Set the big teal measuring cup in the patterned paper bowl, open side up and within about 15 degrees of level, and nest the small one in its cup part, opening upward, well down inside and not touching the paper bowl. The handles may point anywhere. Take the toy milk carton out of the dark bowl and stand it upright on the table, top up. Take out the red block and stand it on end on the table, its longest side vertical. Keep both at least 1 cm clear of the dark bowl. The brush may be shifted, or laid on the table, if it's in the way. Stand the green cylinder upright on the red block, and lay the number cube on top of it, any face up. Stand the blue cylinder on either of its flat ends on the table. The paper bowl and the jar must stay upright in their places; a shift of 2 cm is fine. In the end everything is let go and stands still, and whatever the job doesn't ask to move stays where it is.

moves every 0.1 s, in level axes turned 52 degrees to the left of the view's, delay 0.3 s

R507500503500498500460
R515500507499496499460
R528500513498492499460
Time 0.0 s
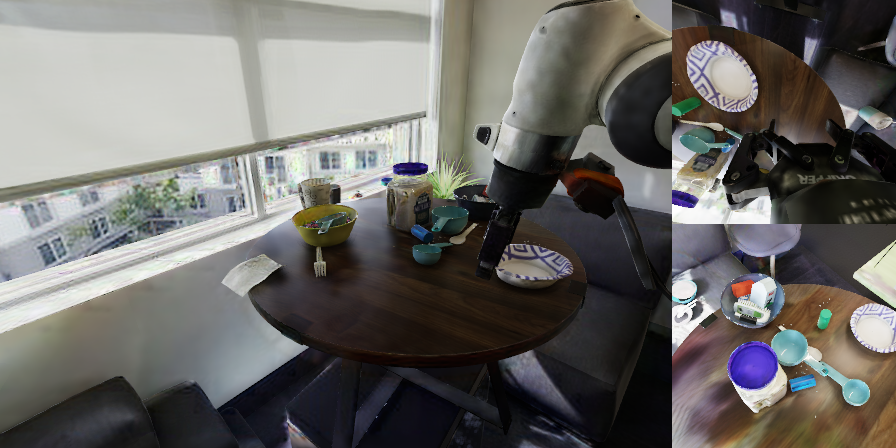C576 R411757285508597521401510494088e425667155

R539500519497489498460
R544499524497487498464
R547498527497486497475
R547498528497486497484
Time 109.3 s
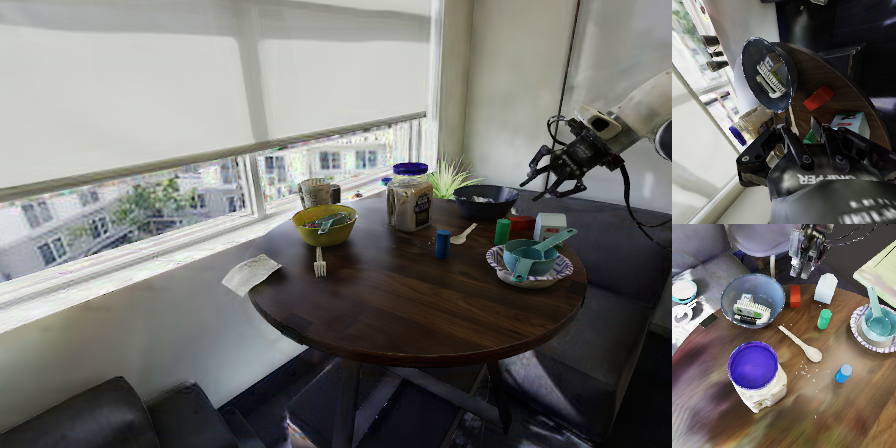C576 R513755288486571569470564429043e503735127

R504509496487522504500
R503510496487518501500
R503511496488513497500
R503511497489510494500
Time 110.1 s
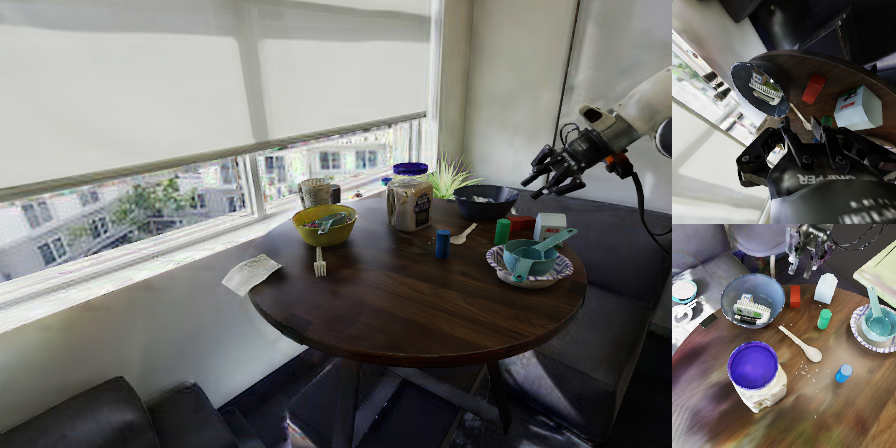C576 R513754288487571569438548439043e502730127

R503510496490505490500
R503510496490503490500
R504509497491501491500
R503508498492500491500
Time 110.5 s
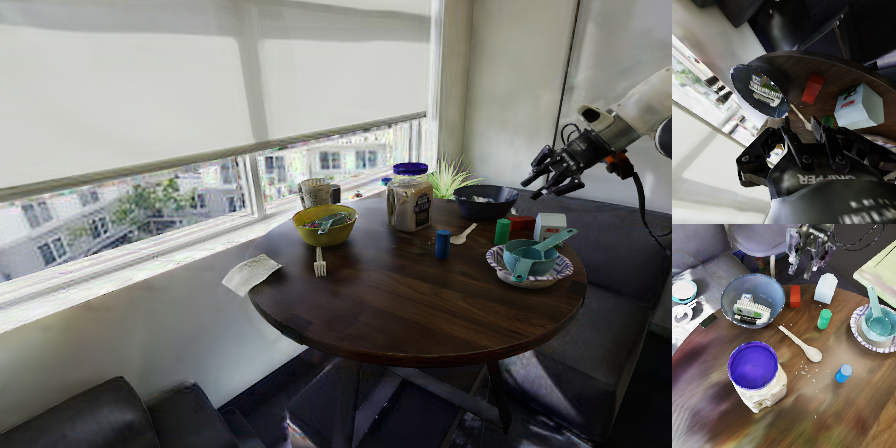C576 R513754288489572569435547440043e501727127

R503506499494500493500
R502504500495500494500
R502502500497500496500
hold
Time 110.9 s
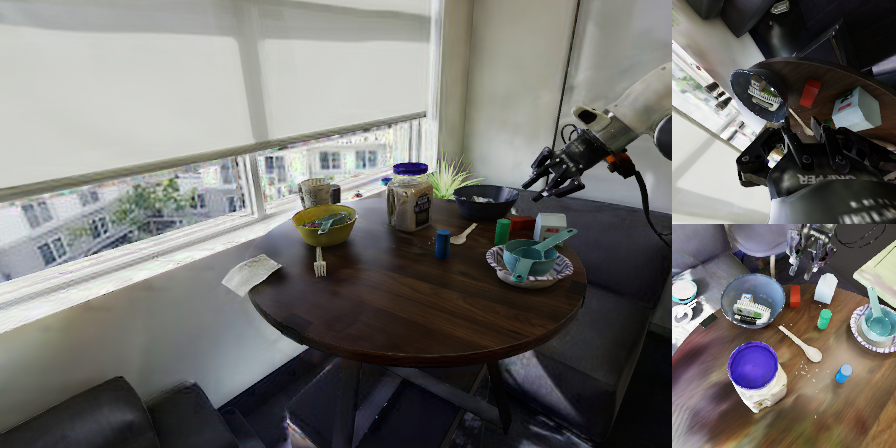C576 R513756287493575565435547440043e499722128

hold
hold
hold
hold
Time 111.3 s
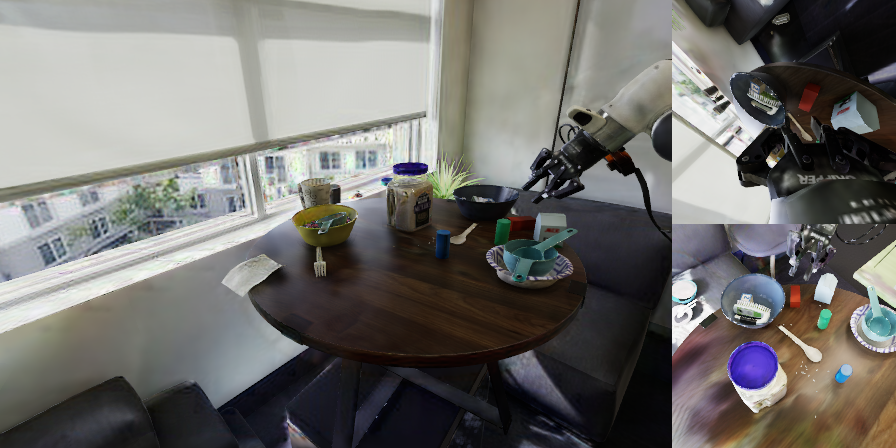C576 R514757286497578562437547438043e498717129

hold
hold
hold
hold
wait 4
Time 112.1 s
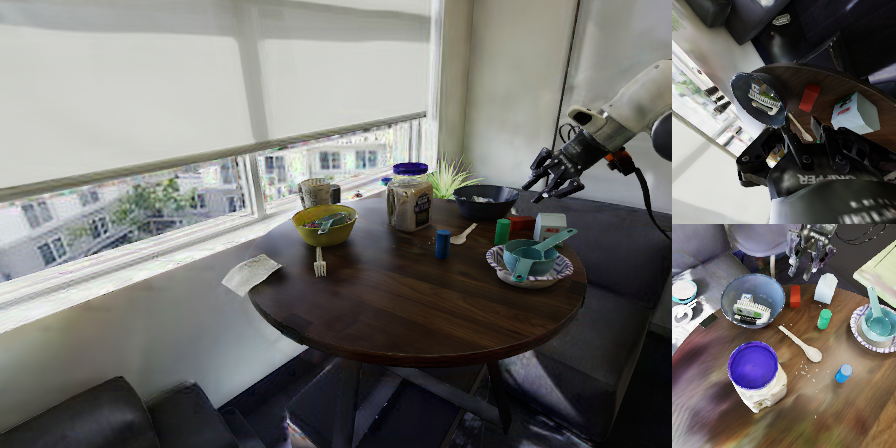C576 R514757286497578563437547438043e498717129

hold
hold
hold
hold
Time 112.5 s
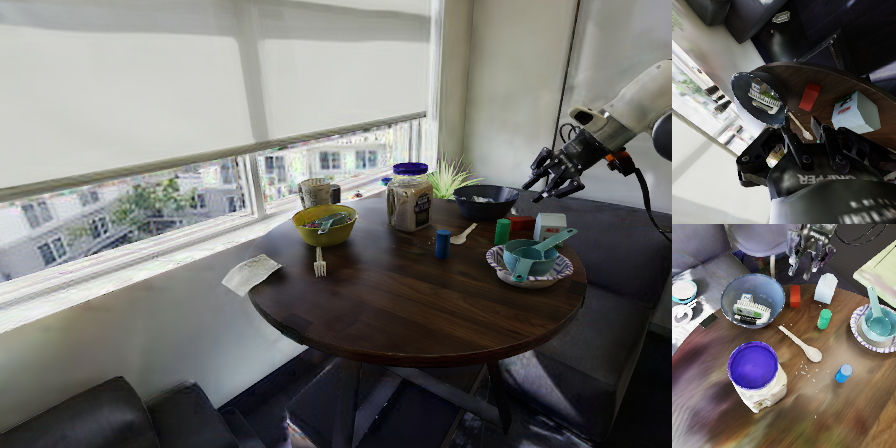C576 R514757287496577563437547439043e498718129

Re494486502
Re488473503
Re481460505
R503502499e474448507
R505503496498501497500e468441509
R504504495497502496500e464440511
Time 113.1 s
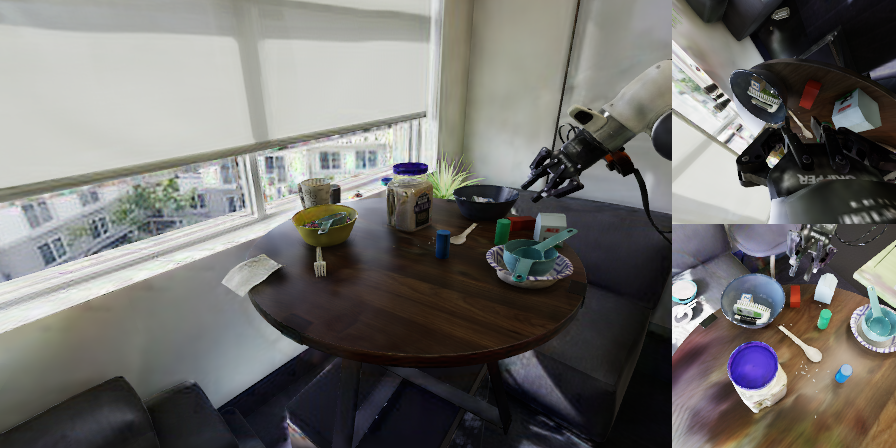C576 R513756287494577564437547438043e497716129

R503505495497502497500e463443513
R501505496498501498500e464450515
R500504498e467456516
Re469463517
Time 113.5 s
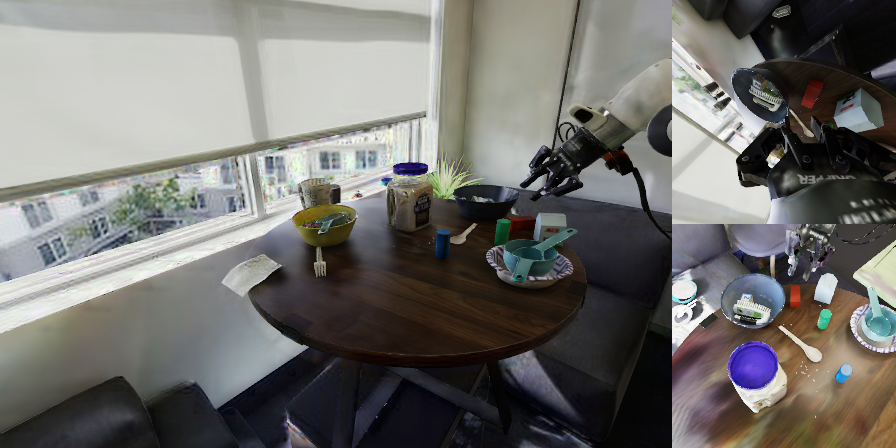C576 R514756287495577564437547438043e491703131

R499498501e470468517
R497495502e470471517
R496494502e469473517
R496495502e468473519
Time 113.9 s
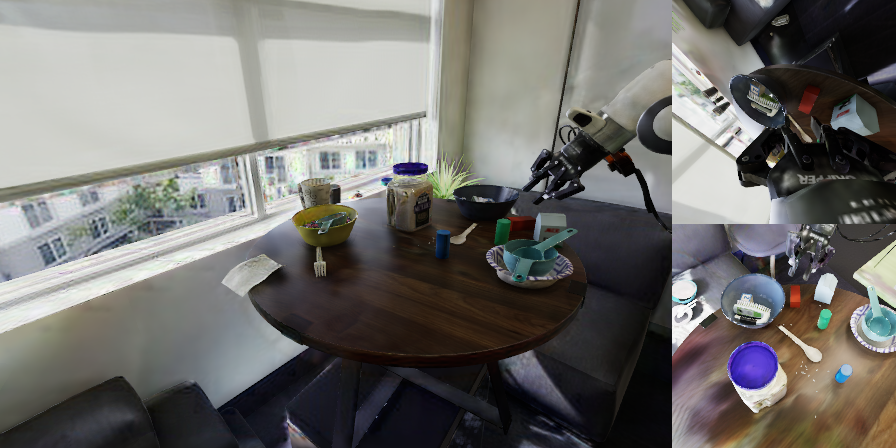C576 R515758286497579562437547438043e480689137

R498497501e466474522
R499498501e465475524
Re463476527
Re462478529
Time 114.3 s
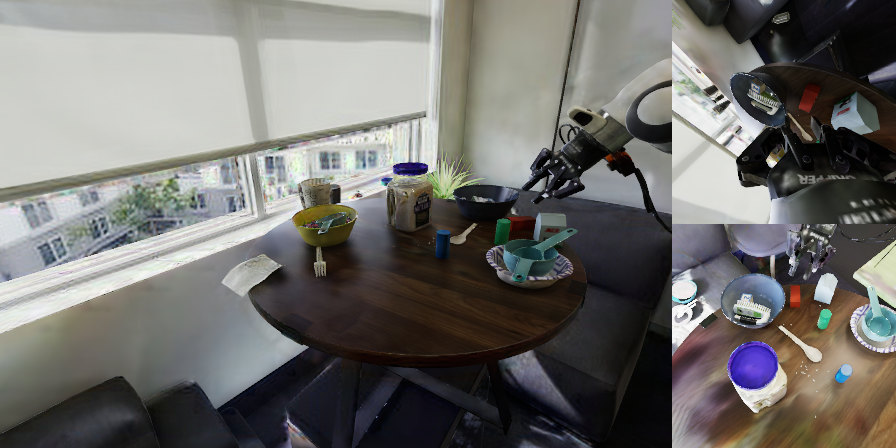C576 R514757286496578563437547438043e471680142

Re462480530
Re462483531
R499499502e462485531
R498498502e462488532
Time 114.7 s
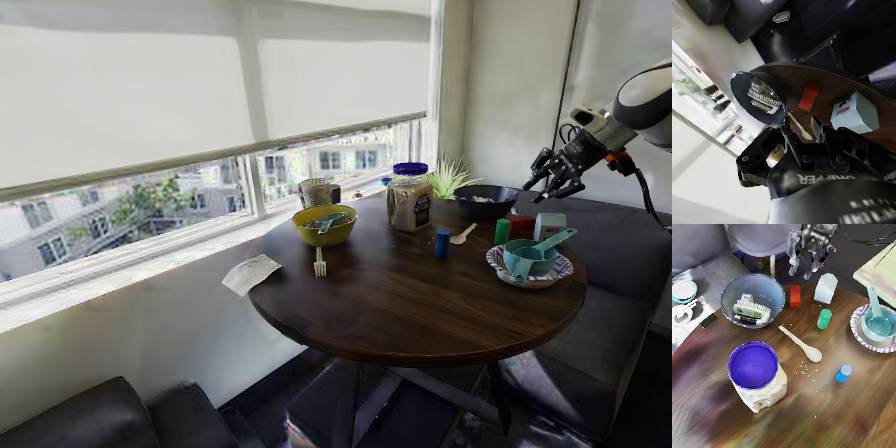C576 R514757286496578563437547438043e460673149

R499495502e463490531
R501494503
R501495503
R500496503
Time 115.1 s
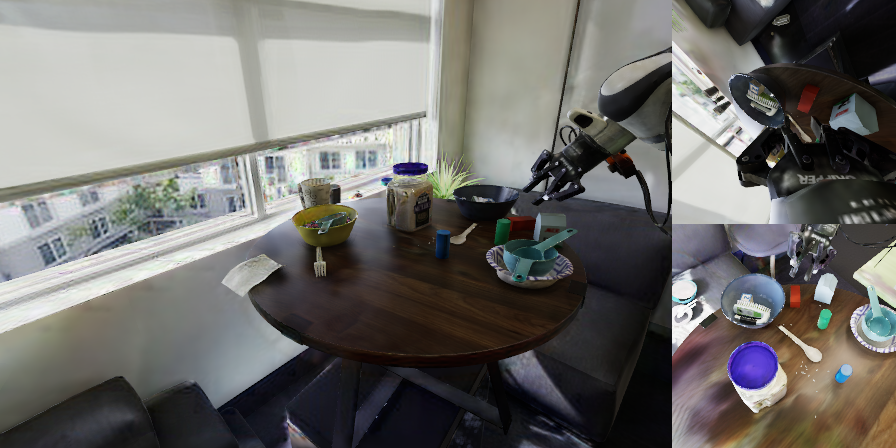C576 R514758286498578562437548438043e449669158

R498496501
R497497500
R497498499
R497499499
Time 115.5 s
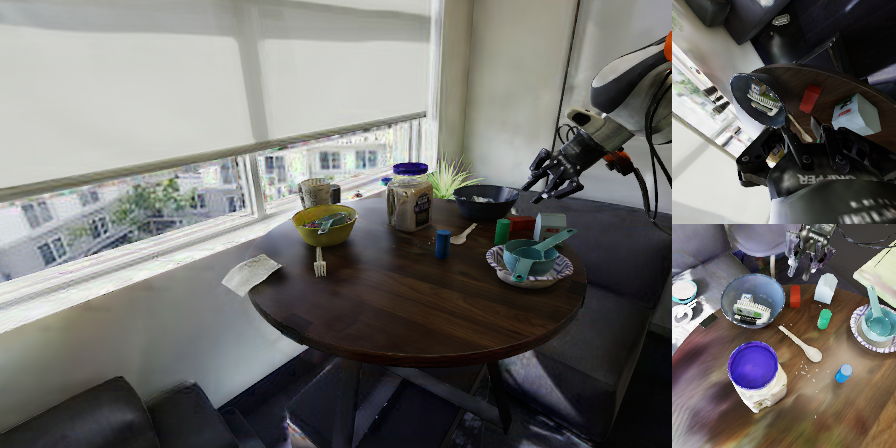C576 R515757287497578562438547437043e444668163

R498500499
R498500499
R498500498
R498500498
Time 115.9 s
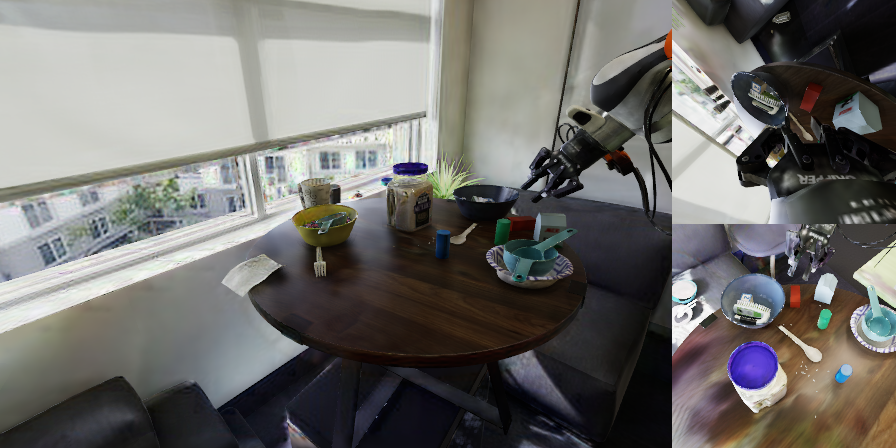C576 R514757287496578563438547438043e444668163

R498500498
R498500498
R498500498
R498500498
R499500499
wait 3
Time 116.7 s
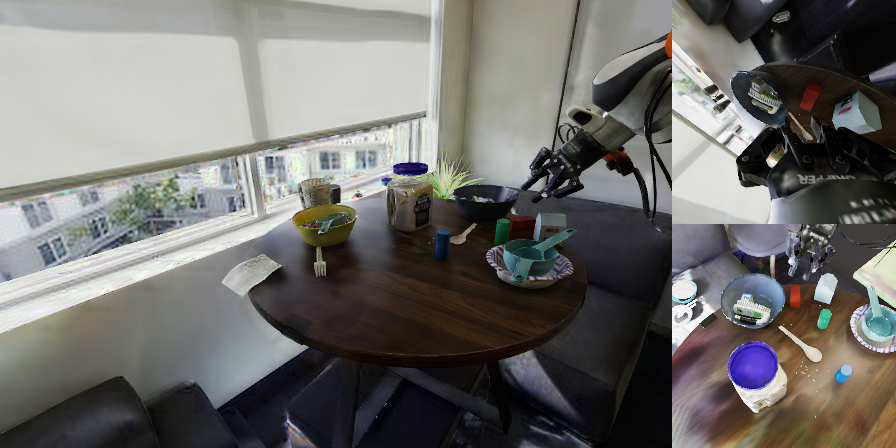C576 R514757287496578563437547438043e444668163

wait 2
R501501499499500502500
R502502498499500504500
R505504497499500511500
R509505496498500517500
R514506497498500522500
R519508499497500524500
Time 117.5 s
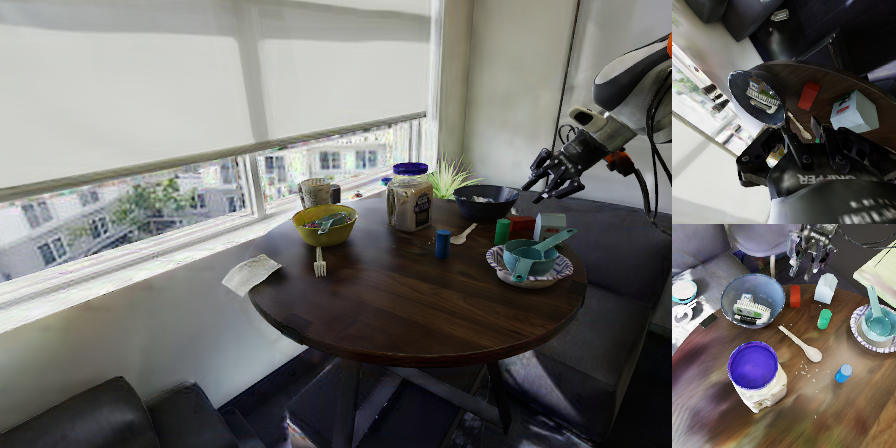C576 R513757286494578563437545437043e444668163

R521511502497500524500
R521513506496500521500
R520514508496499517500
R518515509495499514500
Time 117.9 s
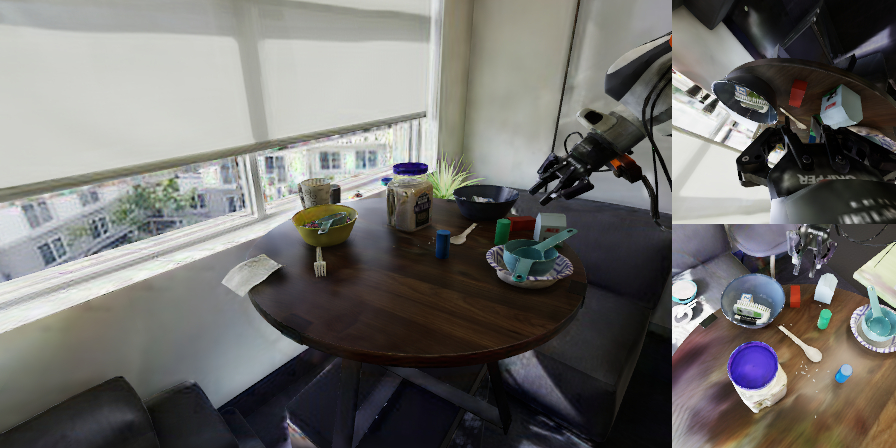C576 R513758282475574563428529437043e445668167

R516514509495499514500
R515513508496499513500
R515511507496500511500
R514510507496500509500
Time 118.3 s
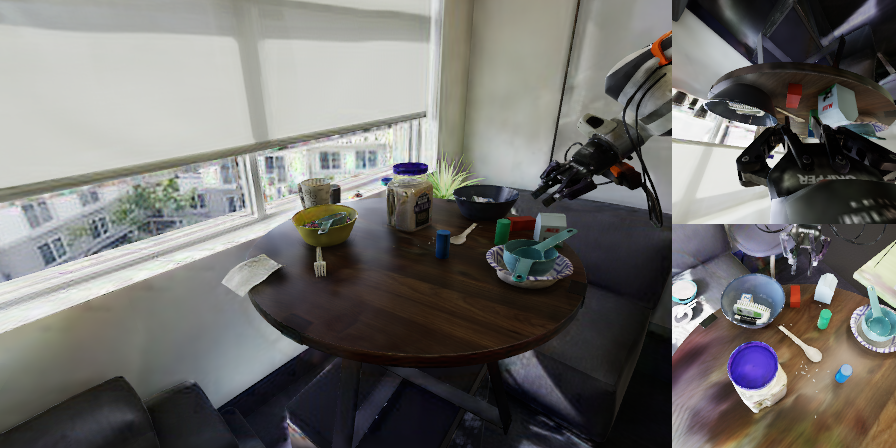C576 R515760281459568562424513436043e448671180

R511508508497500506500
R509505508497500504500
R508504509497500502500
R507502508
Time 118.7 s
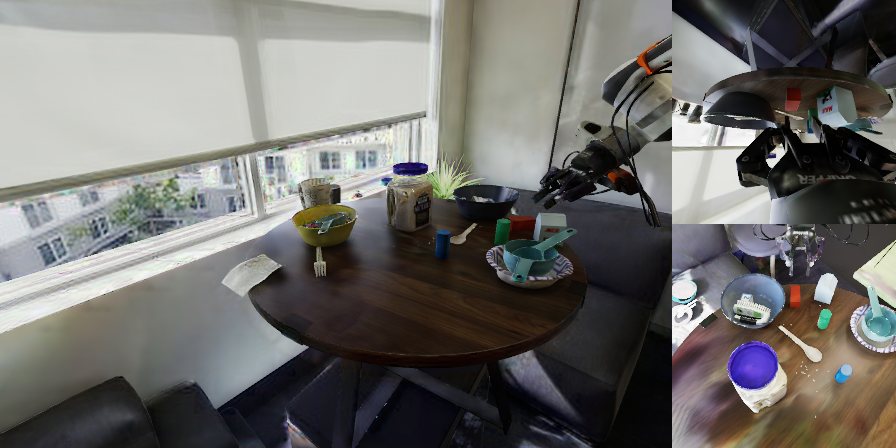C576 R517763281451563560424503435043e451674189

R506502508
R506502508
R505503507
R504503505
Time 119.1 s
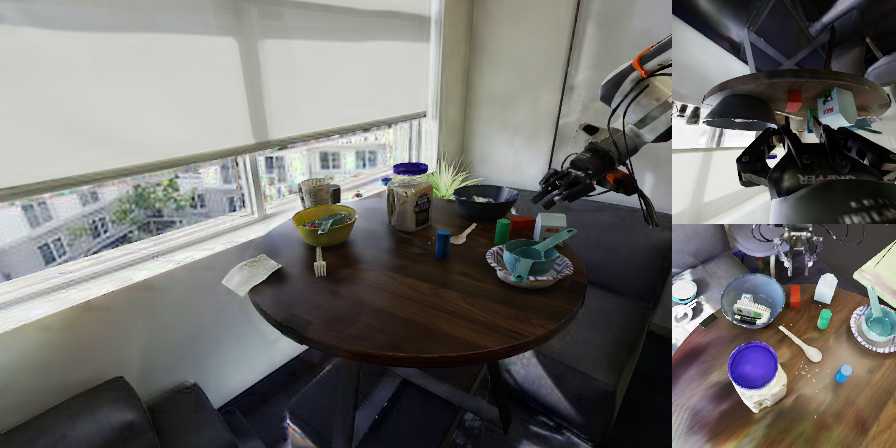C576 R518763281450563559424502434043e452676191

R502503503
R501501501
hold
R500497498
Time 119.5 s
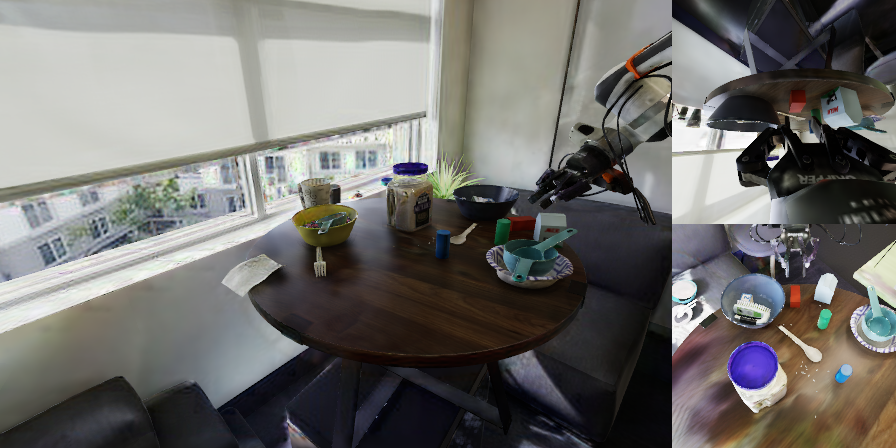C576 R519764283450564558424500435043e453677194

R499497498
R499498499
R498498499
R498498499
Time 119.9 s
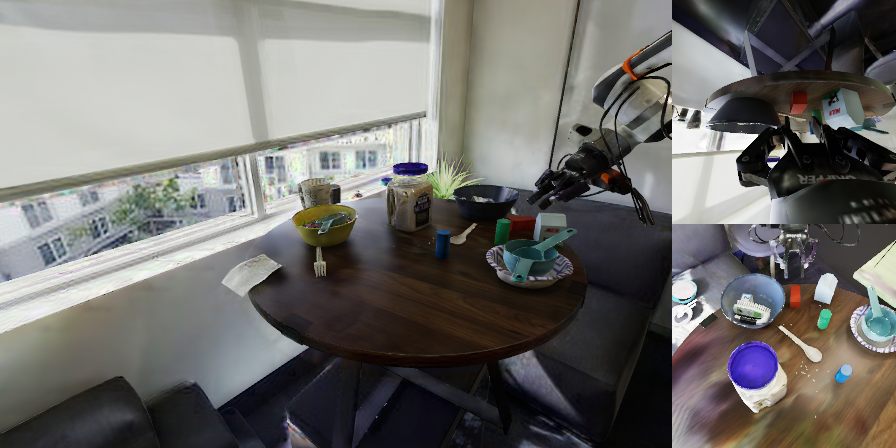C576 R520764283450564558424499435043e453677195

R498498499
R498498499
R498498499
R498498499
R498499499
R498500499
R498501499
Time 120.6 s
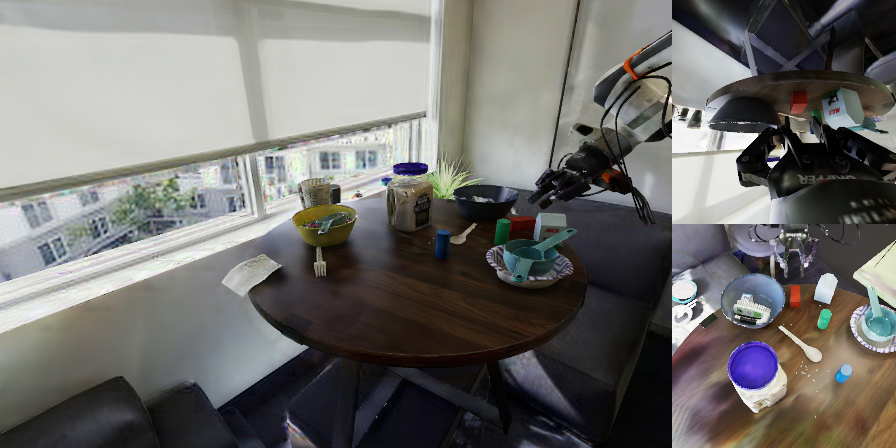C576 R520764283450564558424499435043e453677194

R498502499
R498502499
R498502499
hold
hold
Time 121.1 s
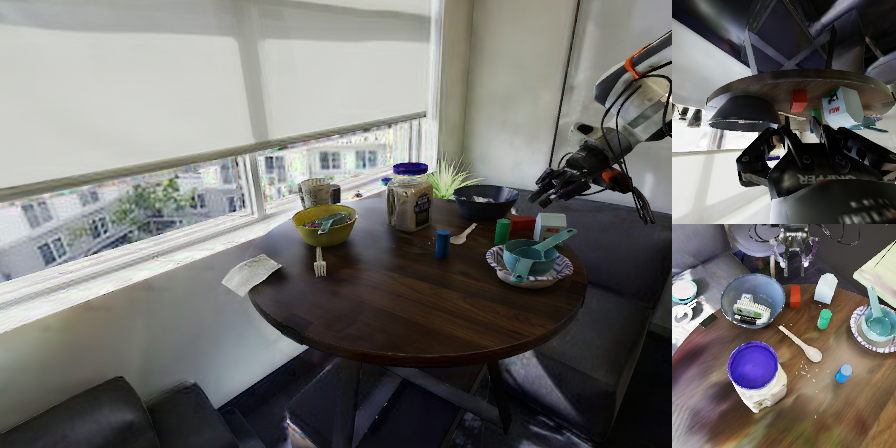C576 R520763283450564558424500435043e453677194

hold
hold
hold
hold
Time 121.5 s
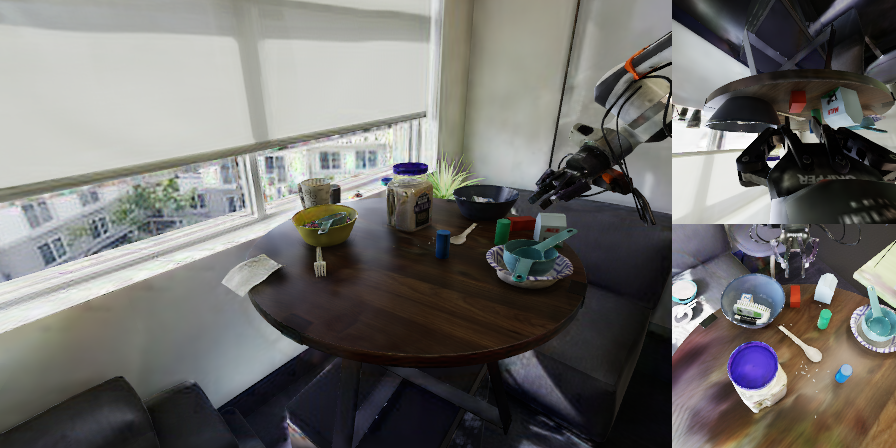C576 R519764283449563558424499435043e453677194

hold
R500503501
R499506501
R497513503500501499500
R495519505
R495524507
R495524508
R498522508501502499500
R501519508
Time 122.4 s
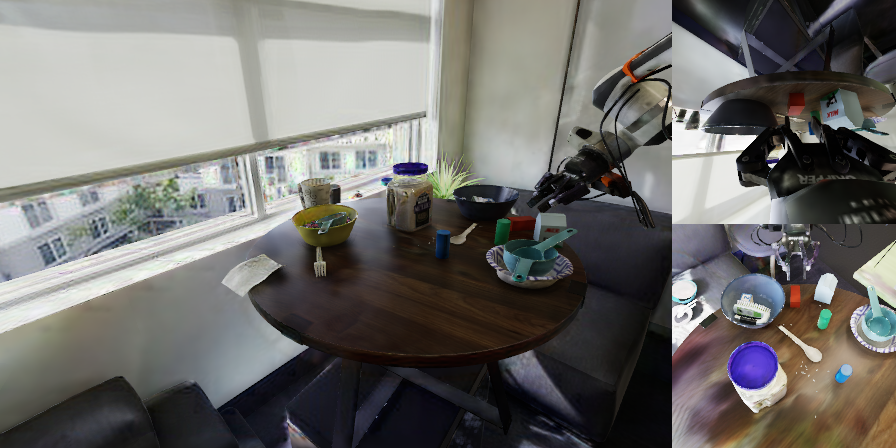C576 R517766283449564558424498435043e453677194

R503517507
R504516507
R504519507
R503521507
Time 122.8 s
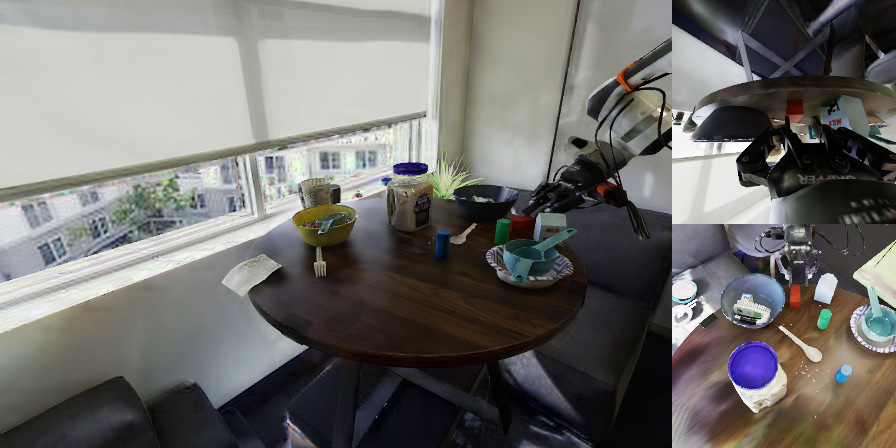C576 R514771284449563558424498436043e452677195

R503522506
R503523505
R503525504
R503525503498500498500
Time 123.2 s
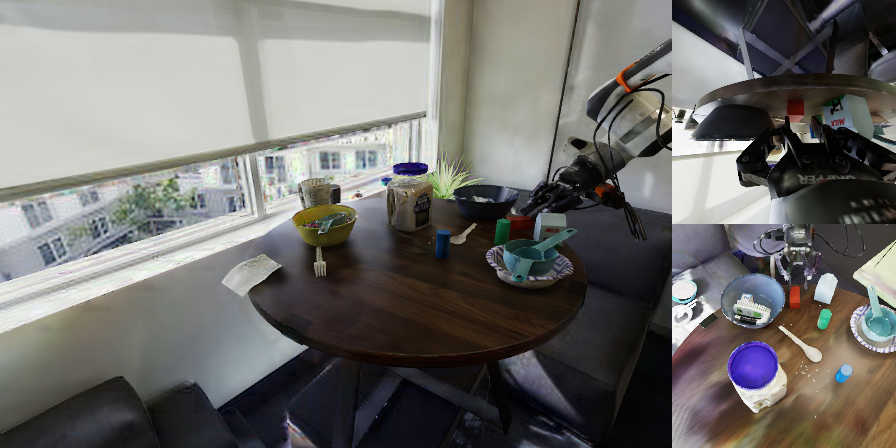C576 R514771286450562560423499436043e452677195

R503524502498500498500
R503524502497500498500
R503524502497500498500
R503524501497500498500
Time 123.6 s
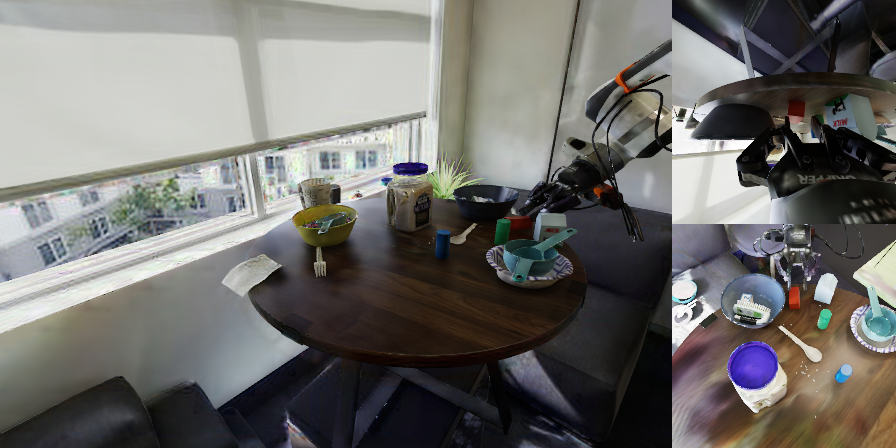C576 R514771286450562561423500436043e452677195

R503524501497500498500
R503524501497500498500
R503524501497500498500
R504519500497500498500
R505513499
R506502498498501499500
R507490498
R507484498
R507478498499502500500
R507481499
R506487499
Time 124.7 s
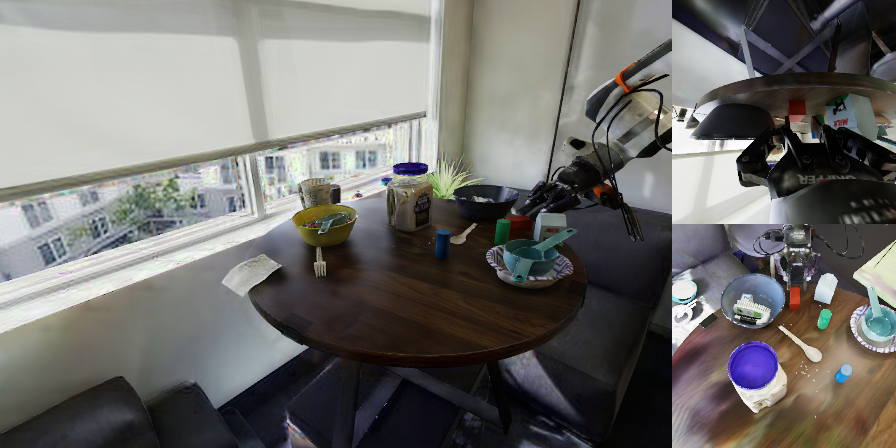C576 R514770286450562561423500437043e452677195

R506494499
R505499499
R505501500
R505501500
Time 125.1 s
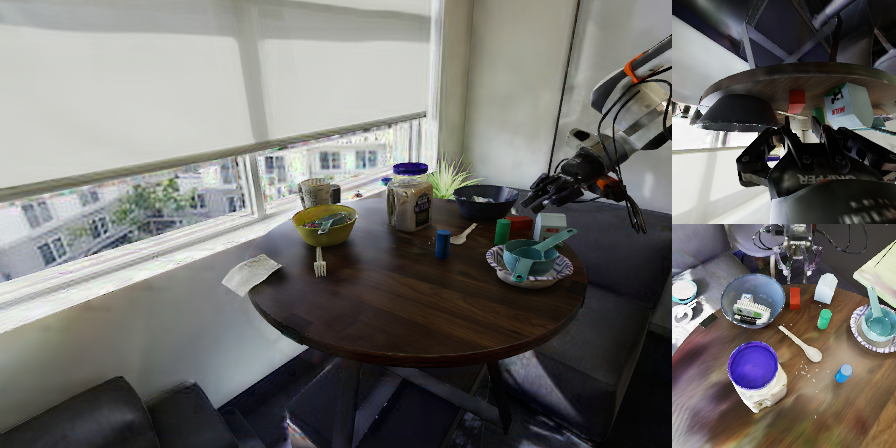C576 R515765286451561562422500438043e452676192

R504501500
R504501501
R504501501
R503501501
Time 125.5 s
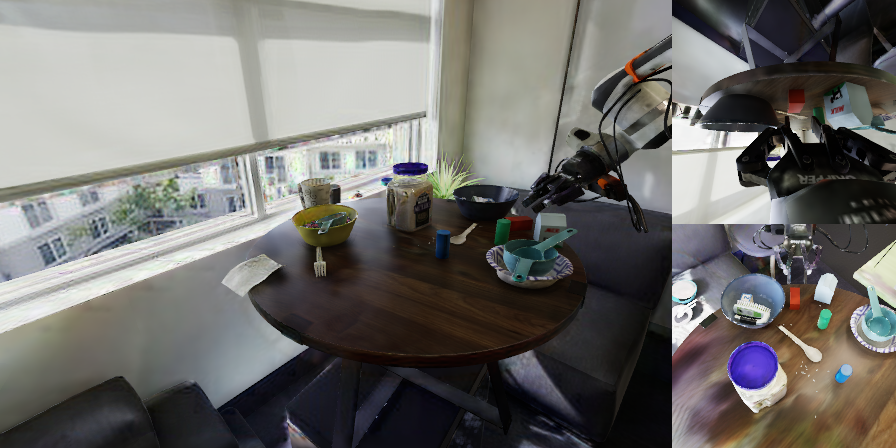C576 R515765286451562562422500438043e452676192

R502502501
R501503501
R500502500
hold
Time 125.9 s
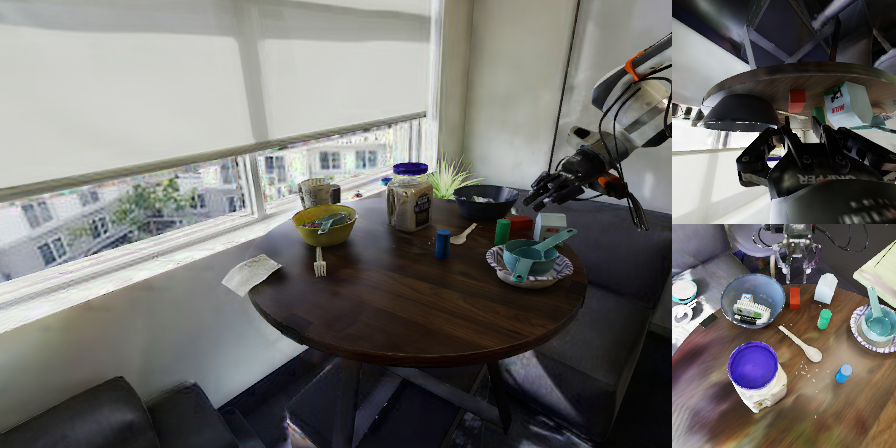C576 R516765286451562561421500438043e451676192

hold
hold
R499498500
hold
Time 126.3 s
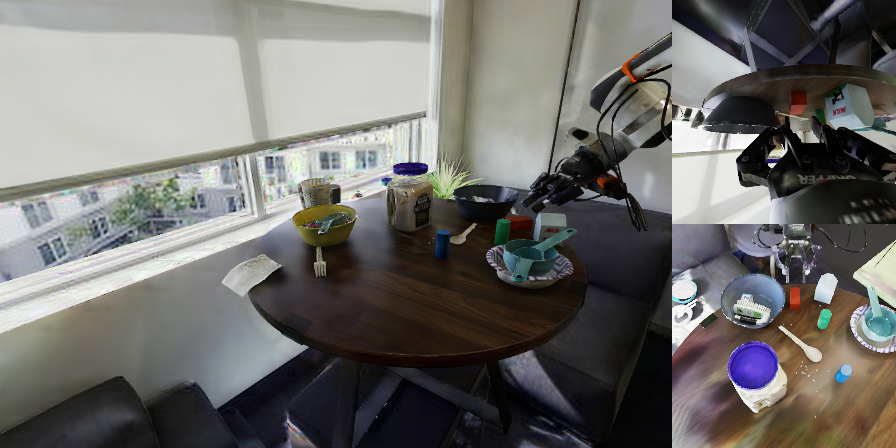C576 R516766286452563561421499438043e452676193

hold
hold
hold
R498508502500498500511
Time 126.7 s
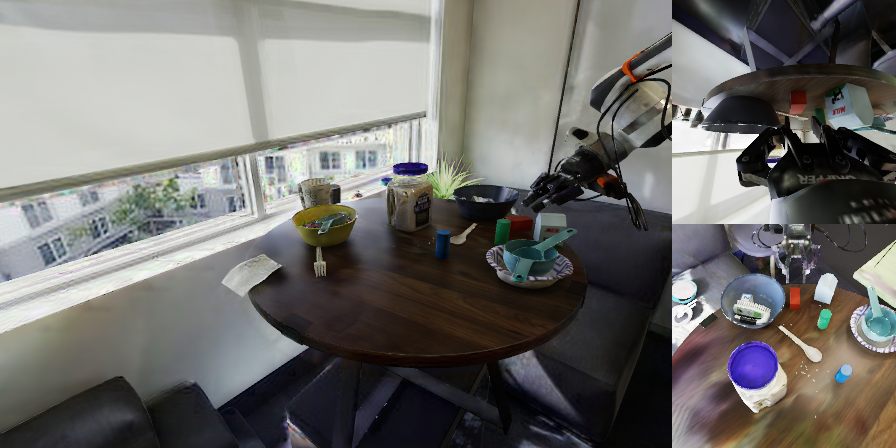C576 R516765286451563561422499438043e452676193

R497515504501497500511
R498516504501497499509
R498519506501497499500
R499518507502497499500
R499517508502497499500
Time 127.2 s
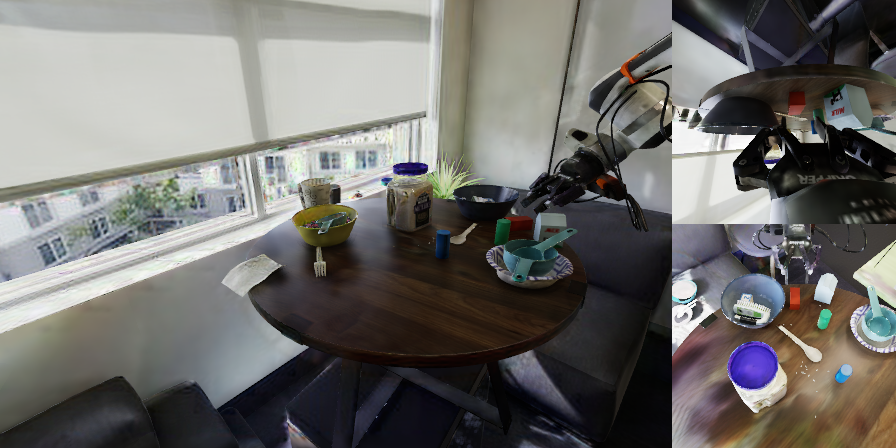C576 R515767286450563560422498437054e452676194

R500515507502498500500
R501513506503498500500
R501511506503498500500
R502510505503499500500
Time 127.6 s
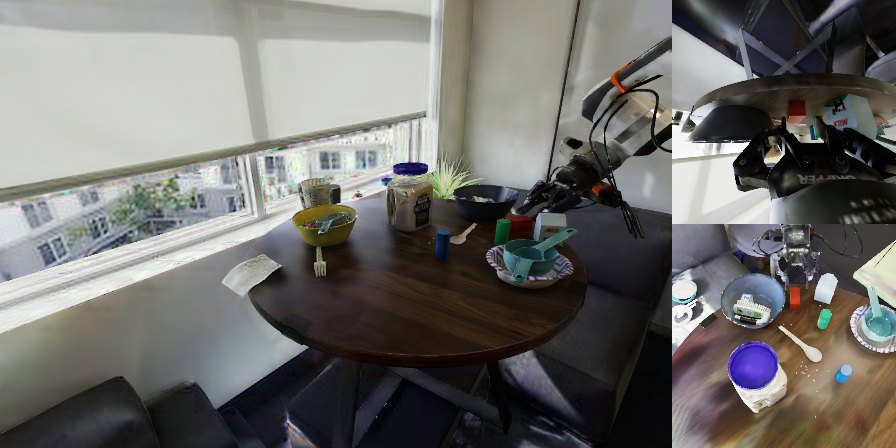C576 R514772287449564558424498435054e452678197

R502510505503499499500
R502507505503499499500
R502505505503500499500
R503503504503500500500
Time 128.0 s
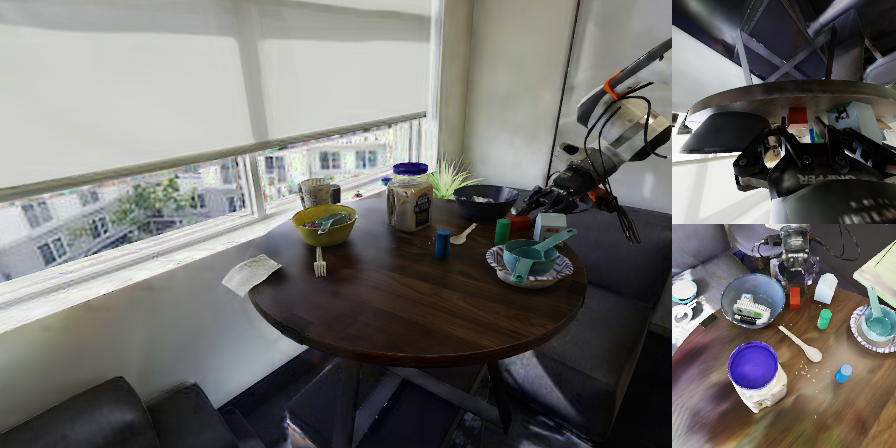C576 R513775287448564557425498434054e453680199

R503501504503500500500
R503501504503500500500
R503501504503500500500
R502501503
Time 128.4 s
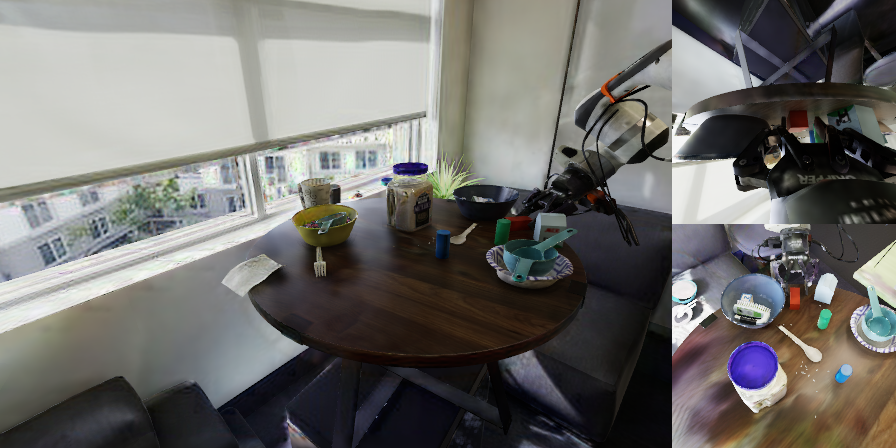C576 R513776287448564556425498434054e453680200

R502501502
R501501501
hold
hold
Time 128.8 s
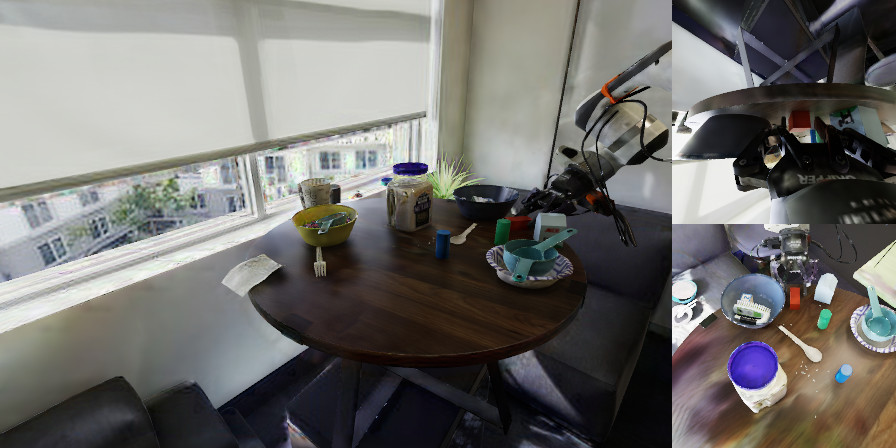C576 R514777288448563558425499434054e454680200

hold
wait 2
R499500499500500500460
R499500499500500500460
R499500499500500500460
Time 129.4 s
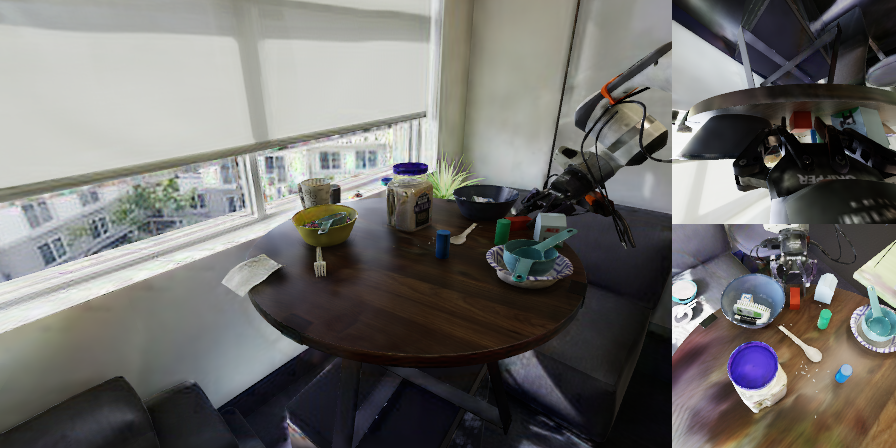C576 R514777289448562558425500433054e454681201

R499500499500500500460
R499500499500500500468
R499500499500500500471
R499500499500500500471
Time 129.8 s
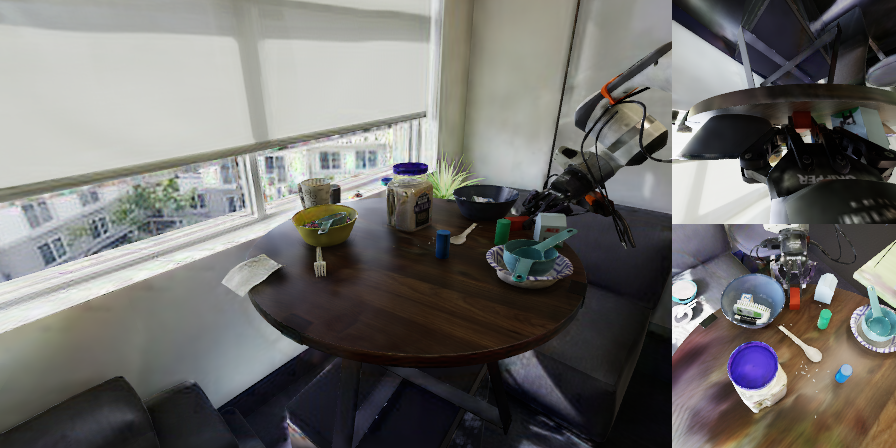C576 R514777289448562558425500433031e454681200

R499500499500500500471
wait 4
R498494499
R496489498
R494478497499499498490
R491467495499498496490
R491461494498494490490
R493460494497492486490
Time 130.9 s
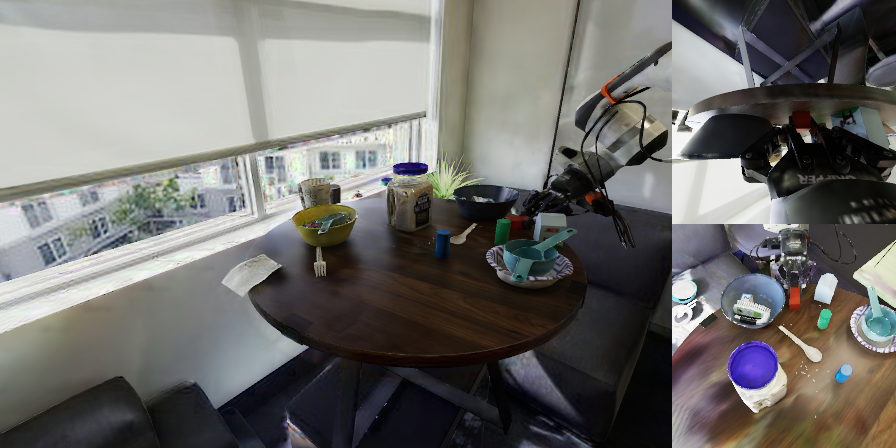C576 R514776289448562558425500433030e454680200

R497464496496491481490
R500469498495490478490
R502472499494489476490
R503474499495489475490
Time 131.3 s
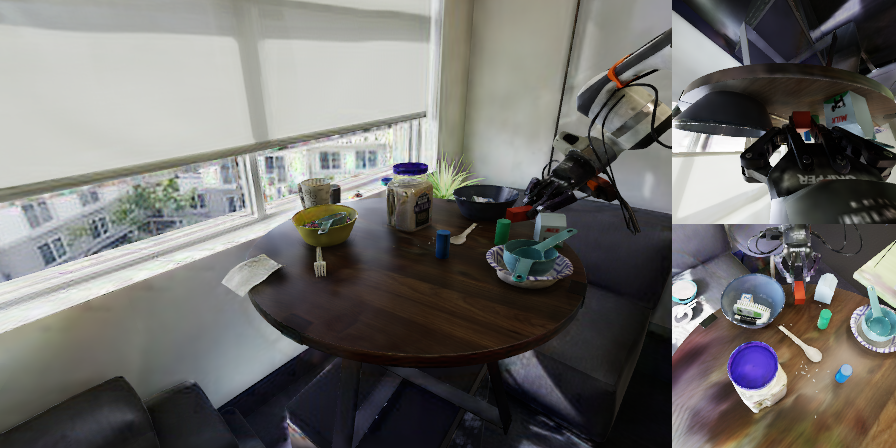C576 R512768287449568553432506427030e451677195

R504474500495488475490
R505473499496488475490
R505472499496488475490
R506472499496489475490
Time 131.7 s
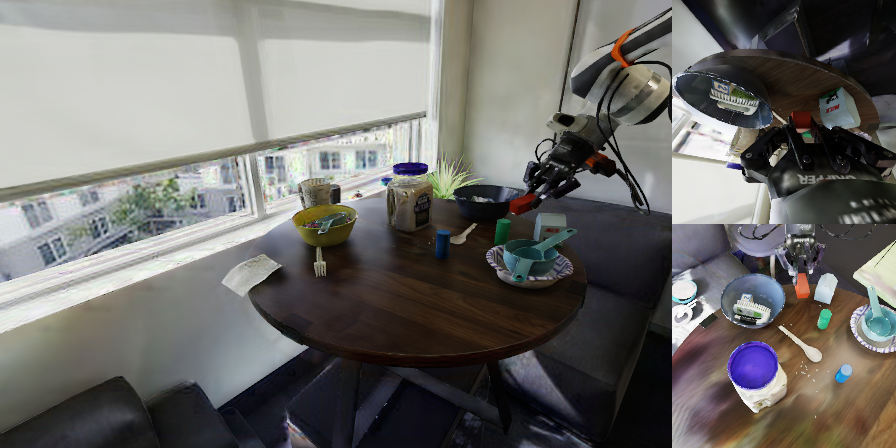C576 R511761286459581543446516418030e447673188

R505471500497489475490
R503471501497488475490
R502473500498488476490
R501476500498488476490
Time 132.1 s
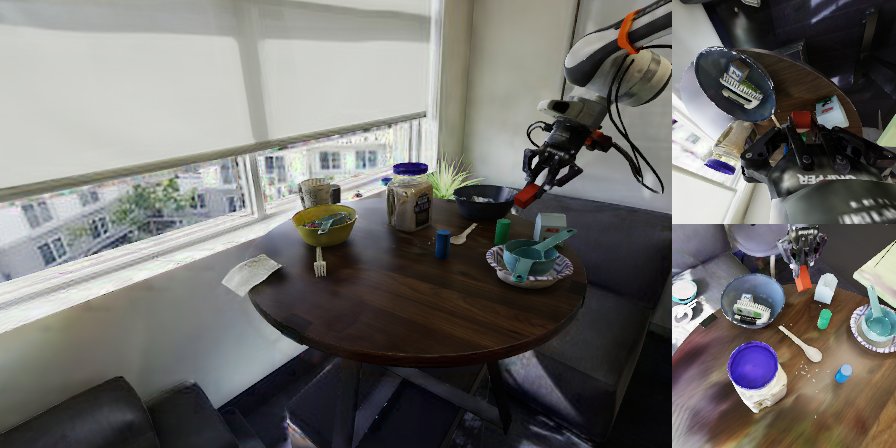C576 R513755285475591533464523410030e445670181

R501485499499488476490
R500494498499487476490
R499504498499487477490
R497512499499487477490
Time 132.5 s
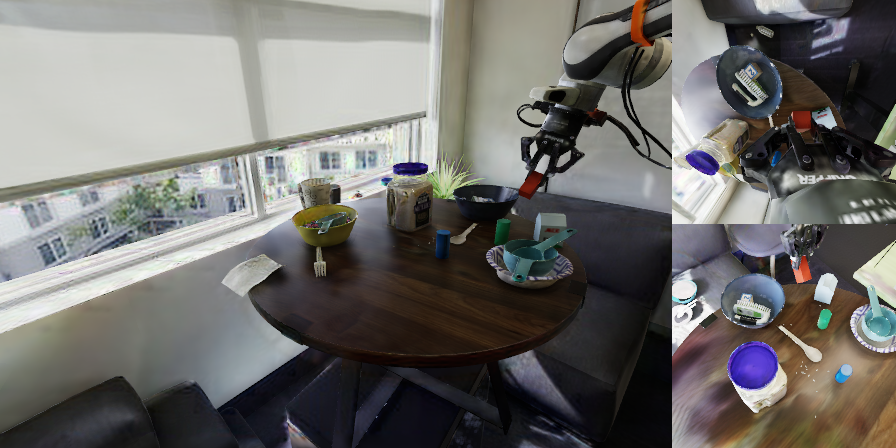C576 R515748285494597525484524404030e444669175

R497516500500486477490
R496517501500486477490
R495517502500486477490
R495516502500486477490
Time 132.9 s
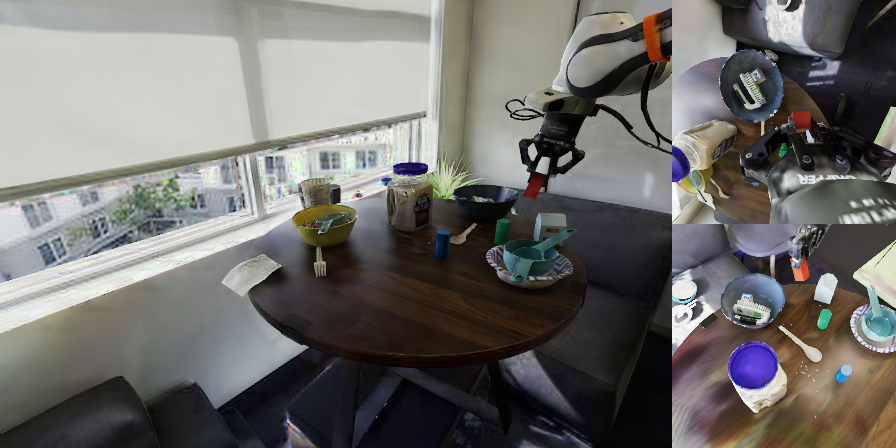C576 R516750283514597521504520402030e443668170

R495514502501486478490
R495512501501487480490
R495509501502489484490
R495506501502491487490
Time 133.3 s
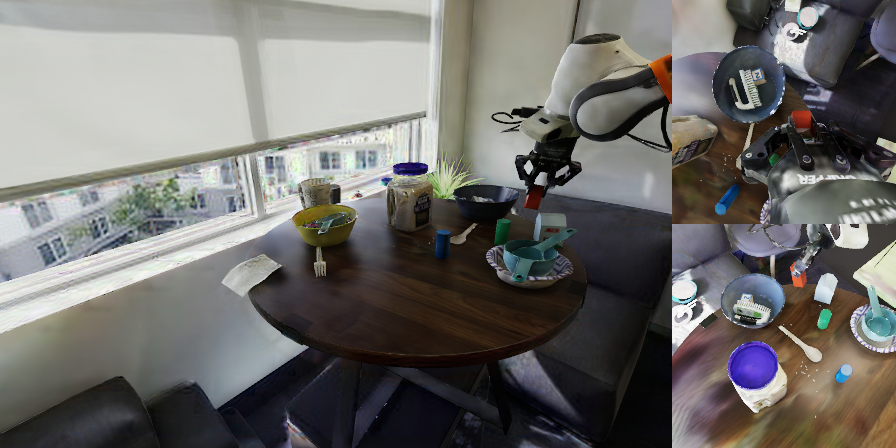C576 R517757283534592520524512404030e442668168

R495503502503493489490
R496502502503493490490
R496502503503494491490
R495502503503494492490
